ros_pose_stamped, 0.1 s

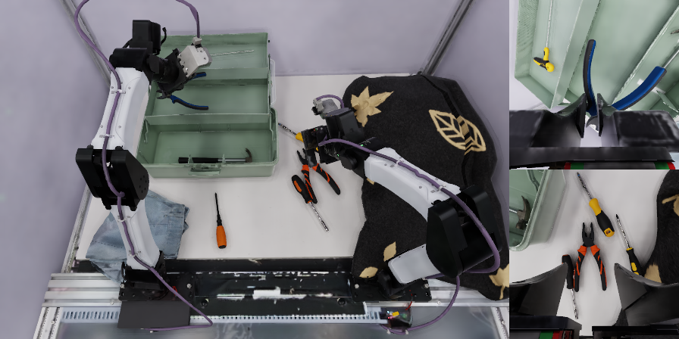R 352 -145 140, 68 24 -70, 34 -94 0, 77. L 504 251 264, 57 -34 -74, -80 -42 -43, 15. Camera -175 10 948, 50 4 -86, 1 -100 -4
right_pose: {position: {x: 0.3519, y: -0.1451, z: 0.1403}, orientation: {x: -0.908, y: -0.157, z: -0.384, w: 0.064}}
right_gripper: {position: 0.0769}
left_pose: {position: {x: 0.5042, y: 0.2512, z: 0.2645}, orientation: {x: -0.764, y: 0.537, z: -0.356, w: 0.029}}
left_gripper: {position: 0.0154}

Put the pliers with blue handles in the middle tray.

right_pose: {position: {x: 0.3615, y: -0.1332, z: 0.0999}, orientation: {x: -0.898, y: -0.178, z: -0.395, w: 0.073}}
right_gripper: {position: 0.0776}
left_pose: {position: {x: 0.5410, y: 0.2865, z: 0.2596}, orientation: {x: -0.742, y: 0.546, z: -0.384, w: 0.059}}
left_gripper: {position: 0.0000}
